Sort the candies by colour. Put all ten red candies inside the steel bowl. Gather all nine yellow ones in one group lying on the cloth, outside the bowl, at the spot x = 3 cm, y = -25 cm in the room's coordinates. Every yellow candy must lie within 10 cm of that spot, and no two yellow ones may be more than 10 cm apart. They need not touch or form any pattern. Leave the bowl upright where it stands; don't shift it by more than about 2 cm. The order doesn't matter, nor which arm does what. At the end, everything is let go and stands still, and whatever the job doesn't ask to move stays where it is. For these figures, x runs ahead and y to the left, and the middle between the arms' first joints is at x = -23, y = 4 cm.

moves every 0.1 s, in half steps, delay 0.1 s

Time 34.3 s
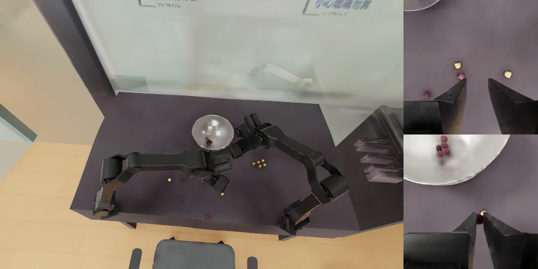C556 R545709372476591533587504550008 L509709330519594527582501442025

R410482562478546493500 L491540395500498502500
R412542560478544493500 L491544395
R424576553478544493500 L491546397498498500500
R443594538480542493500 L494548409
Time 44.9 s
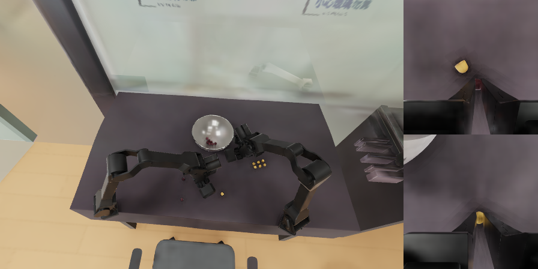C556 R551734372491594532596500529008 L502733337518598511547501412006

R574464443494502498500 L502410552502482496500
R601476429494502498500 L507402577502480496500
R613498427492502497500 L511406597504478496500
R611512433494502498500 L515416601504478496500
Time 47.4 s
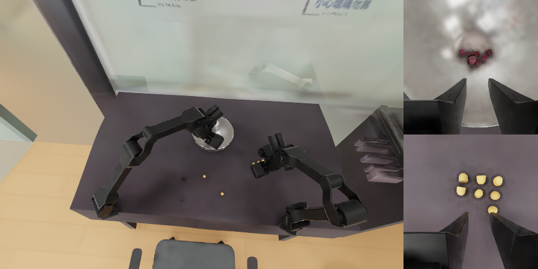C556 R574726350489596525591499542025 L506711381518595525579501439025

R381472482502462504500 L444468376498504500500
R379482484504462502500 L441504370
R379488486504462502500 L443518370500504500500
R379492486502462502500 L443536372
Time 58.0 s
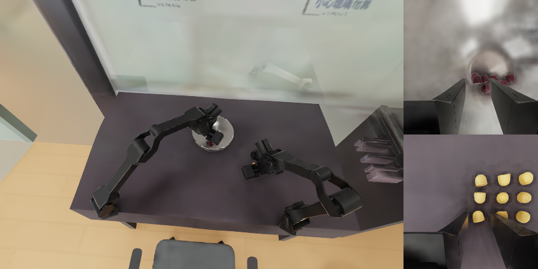C556 R569734350493596526597500526026 L509724395519594527580501441026

R511452487504500500500 L446412466
R515442481506500502500 L427404453
R521440479508500503500 L402424439
R526442478506498500500 L390444430
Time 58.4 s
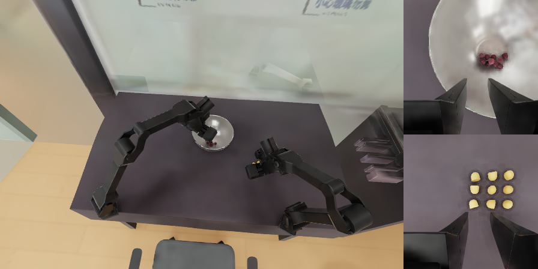C556 R572724347493595529597500526025 L497706388519594527580501441024

R527448480506498500500 L383474426
R525452480 L379490426
R519464485504500502500 L379506424
R513474491 L379512424500502500500
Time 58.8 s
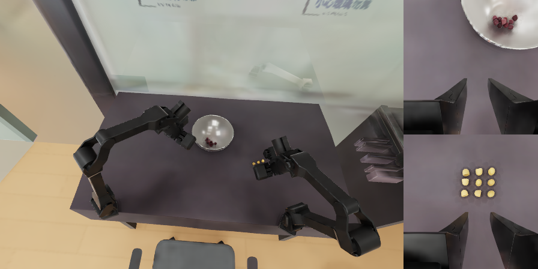C556 R577714343492594532597499526025 L474700373519594527581501441024

R504488496 L379522424
R502496498 L381526426
L390528430
L400526437
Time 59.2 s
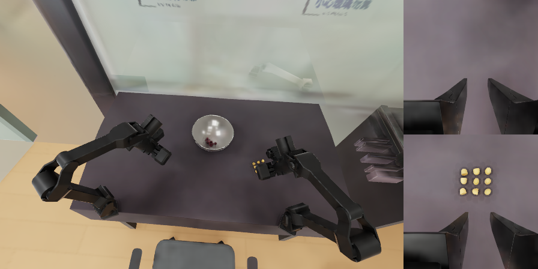C556 R578712342491594533597500526025 L450703358520594527580500440024

L427516455
L448508466500502502500
L475502484
L492502493
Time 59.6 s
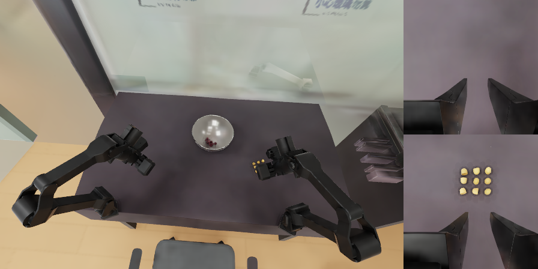C556 R578712342491594533597500526025 L436706349520594527580501440024

L500500500
hold
hold
hold
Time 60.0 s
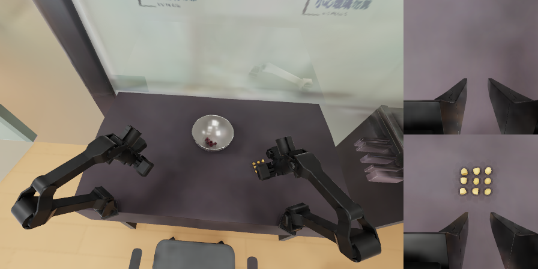C556 R578712342491594533597500526025 L435706349520594527579501439024

hold
hold
hold
hold
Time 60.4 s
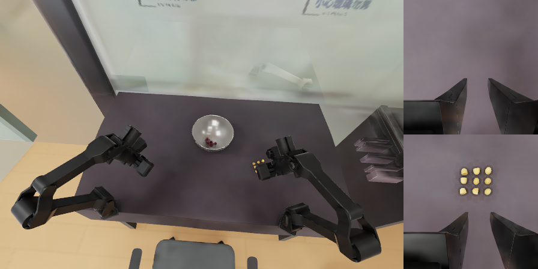C556 R578712342491594533597500526025 L436706349520594527579501439024

hold
hold
hold
hold
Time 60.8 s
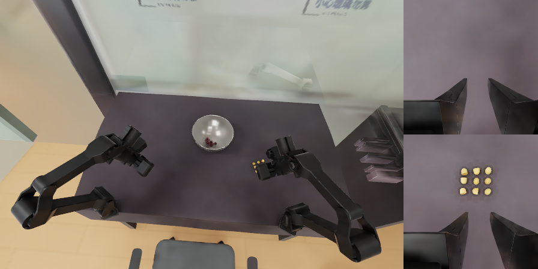C556 R578712342491594533597500526025 L436706349520594527579501439024

hold
hold
hold
hold
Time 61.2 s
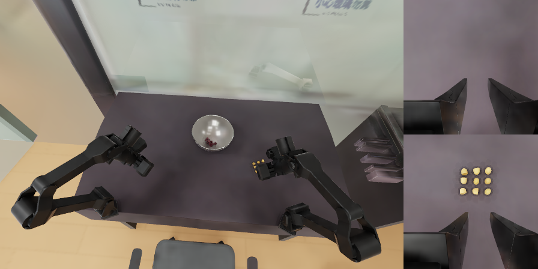C556 R578712342491594533597500526025 L436706349520594527579501439024

done
